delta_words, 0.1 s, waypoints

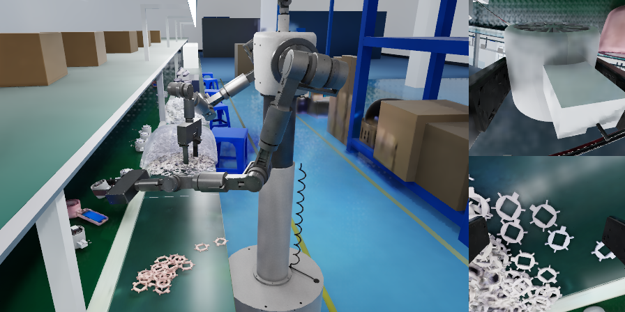R -203 562 1514, -1 100 0, -32 -1 -95, 94. L -521 583 1235, -92 20 33, -29 20 -93, 59. Base. Camera 663, 0 34 94, 100 0 0

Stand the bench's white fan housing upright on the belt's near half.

R right 0 cw 1 L left 4 down 16 near 5 tipnear 10 cw 1 close 15 B500500500
